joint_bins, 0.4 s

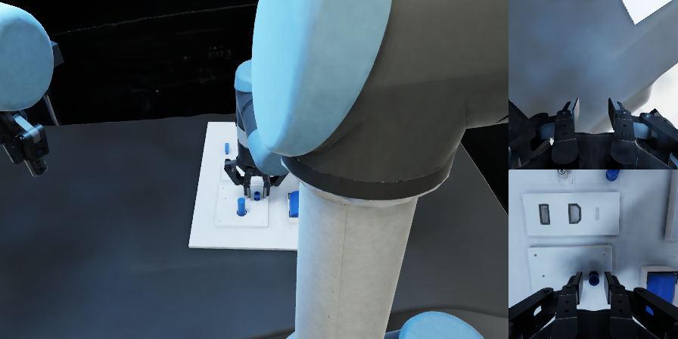R joints -178 -78 128 -141 -90 13, 438 -100 47, 1 0 -100, -19 -98 0, 27. L joints -205 -117 117 -90 -89 18, 328 247 311, 0 2 -100, -69 -72 -2, 36. Camera -124 0 723, 67 -11 -73, -16 -99 0

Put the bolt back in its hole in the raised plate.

128 128 128 128 128 128 80 128 128 128 128 128 128 107
